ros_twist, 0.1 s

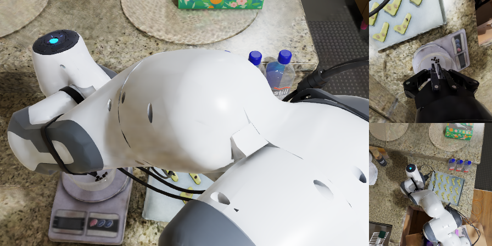R 564 179 62, -3 -1 -100, -66 75 1, 13. Camera 90 180 812, 55 -24 -80, -37 -93 2

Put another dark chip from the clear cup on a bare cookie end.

twist: {linear: {x: 0.000, y: 0.002, z: 0.006}, angular: {x: 0.00, y: -0.01, z: 0.03}}
gripper: {position: 0.013}
